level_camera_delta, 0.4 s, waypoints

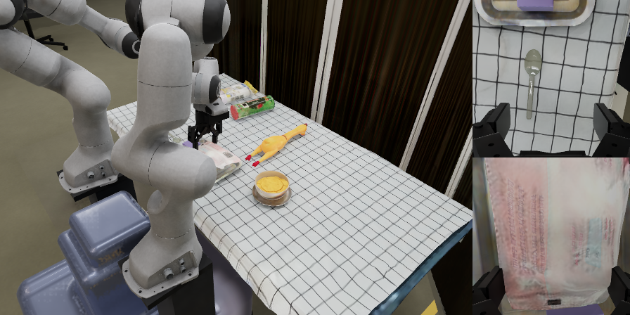R -113 794 1087, -5 99 -13, -75 -12 -65, 78. L -274 673 1196, 0 100 0, -72 0 -70, 68. Camera 862, 0 62 79, 100 0 0

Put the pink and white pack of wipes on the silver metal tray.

R502513496500500496460 L500500500500500500499
